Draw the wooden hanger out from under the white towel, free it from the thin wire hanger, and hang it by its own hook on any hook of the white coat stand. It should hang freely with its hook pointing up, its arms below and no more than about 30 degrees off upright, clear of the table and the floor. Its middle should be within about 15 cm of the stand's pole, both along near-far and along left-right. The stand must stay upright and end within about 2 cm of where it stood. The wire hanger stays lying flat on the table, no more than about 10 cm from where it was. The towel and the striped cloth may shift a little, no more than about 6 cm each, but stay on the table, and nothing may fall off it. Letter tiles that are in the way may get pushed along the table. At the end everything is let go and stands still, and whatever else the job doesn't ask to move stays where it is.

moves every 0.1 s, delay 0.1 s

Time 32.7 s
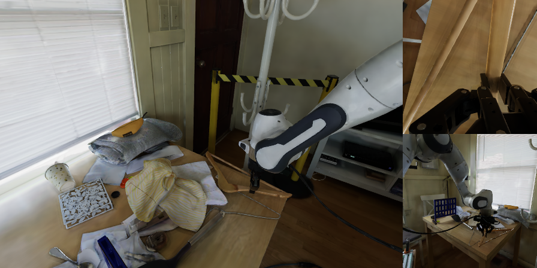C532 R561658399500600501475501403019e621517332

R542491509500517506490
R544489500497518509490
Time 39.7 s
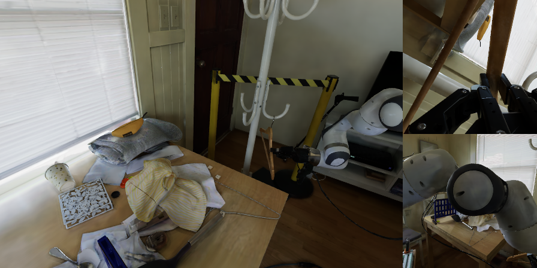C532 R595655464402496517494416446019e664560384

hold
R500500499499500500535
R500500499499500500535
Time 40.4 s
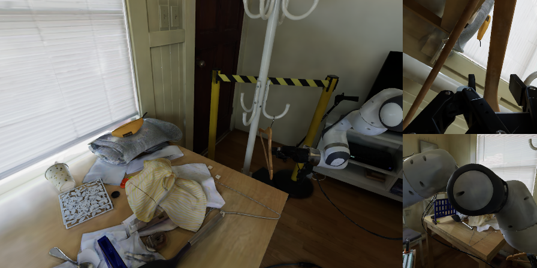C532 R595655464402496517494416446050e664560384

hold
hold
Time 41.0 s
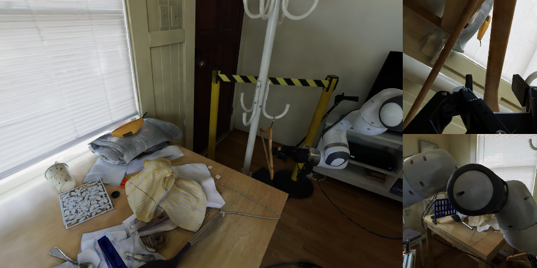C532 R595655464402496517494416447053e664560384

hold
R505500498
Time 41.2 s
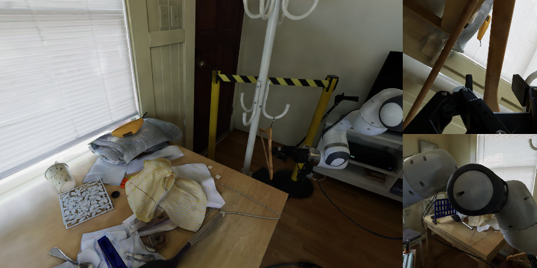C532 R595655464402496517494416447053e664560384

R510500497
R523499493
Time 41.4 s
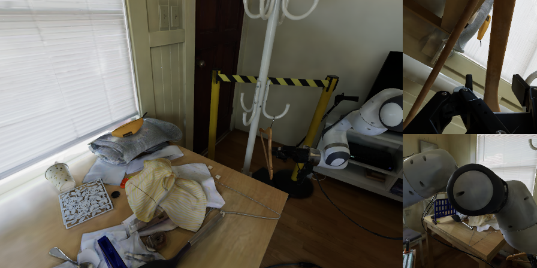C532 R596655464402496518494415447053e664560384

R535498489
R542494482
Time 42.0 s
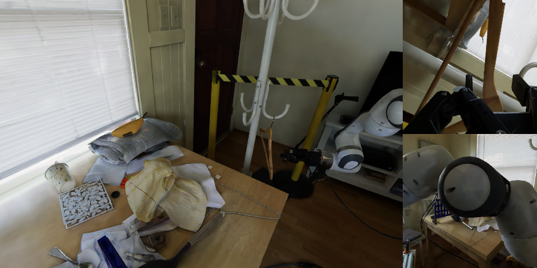C532 R611657461402496520493414449053e671558384

R513483478503497500500
R506485482503497500500
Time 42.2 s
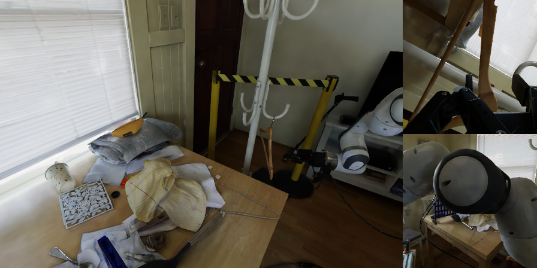C532 R614656459402496520493414449053e672556384

R503487485503496500500
R502488487503496500500
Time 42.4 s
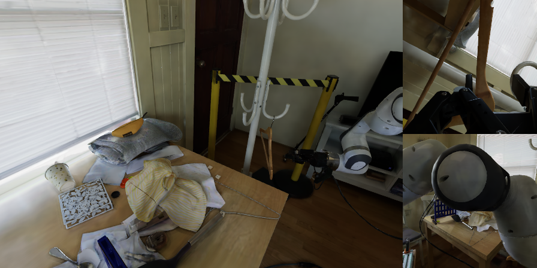C532 R615656458402496520493414449053e672555384

R502489488503496500500
R502490489503497500500
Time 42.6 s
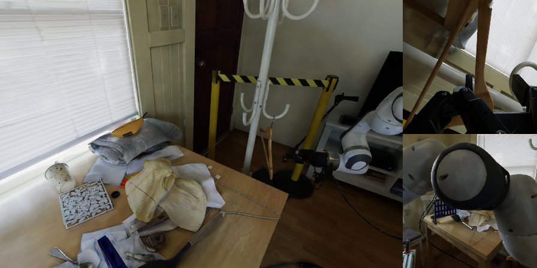C532 R615655457402496520493414449053e672555384

R503490489503497500500
R503491491502498500500
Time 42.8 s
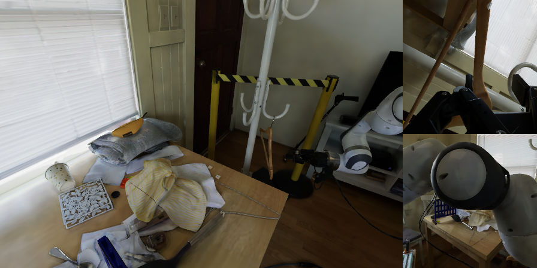C532 R615655456402496519493415448053e673554384

R502494494
R500497497
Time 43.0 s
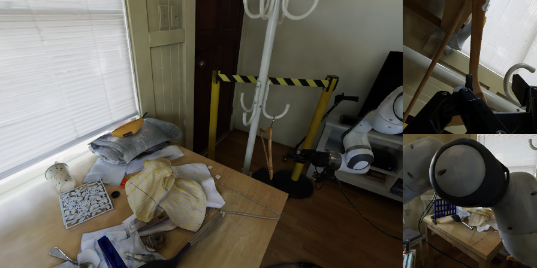C532 R615653455402495518494415447053e673553383

R498499498
R497501499
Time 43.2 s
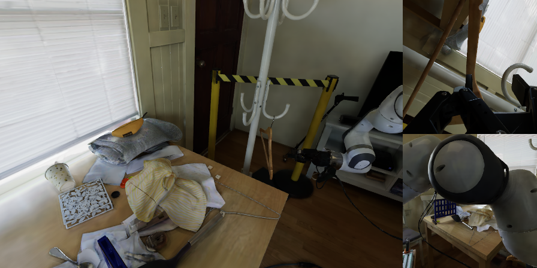C532 R616652455402496518494416447053e673552383

R498502500
R500502501
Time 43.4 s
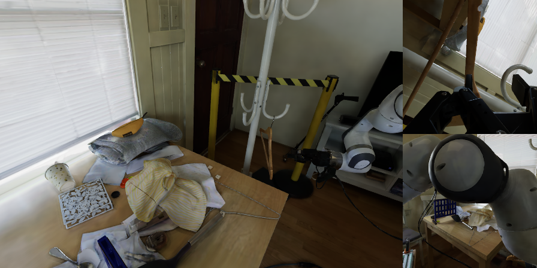C532 R615652454402496517494416446053e672552383

R501502502
R501502502
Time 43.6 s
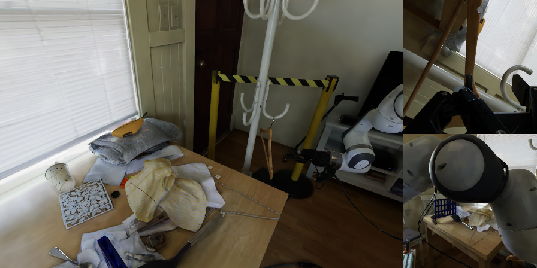C532 R615652454402496517494416446053e672552383

R501502502
R500501502
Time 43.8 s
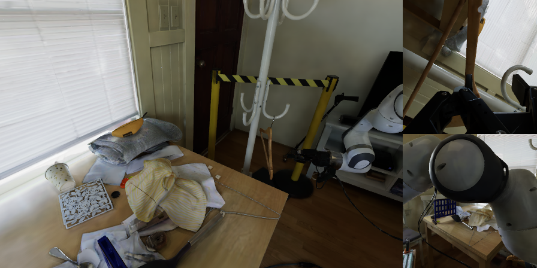C532 R615652454402496517494416446053e672552383

R500501502
R500501502
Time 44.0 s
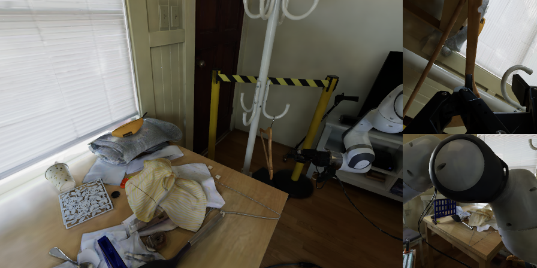C532 R615652454402496517494416446053e672552383

R500501502
R500501502
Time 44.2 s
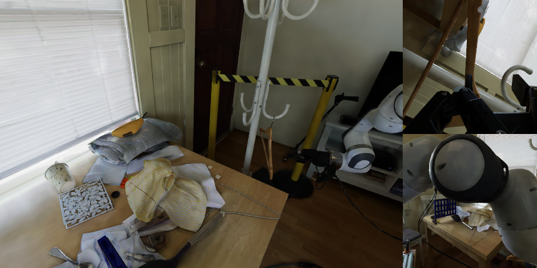C532 R615652454402496517494416446053e672552383

R500501502
R500501502
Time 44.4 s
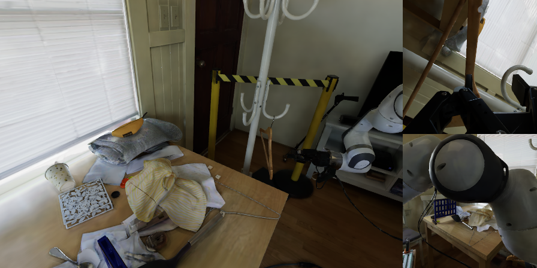C532 R615652454402496517494416446053e672552383

R500501502
R500501502
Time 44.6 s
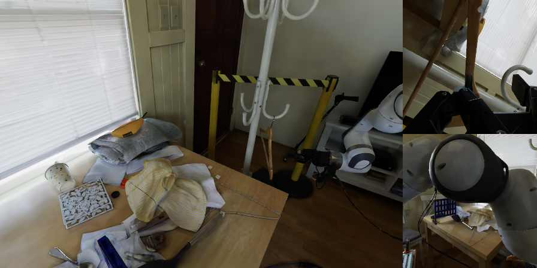C532 R615652454402496517494416446053e672552383

R500501502
R500501502
R500501502
R500501502
done
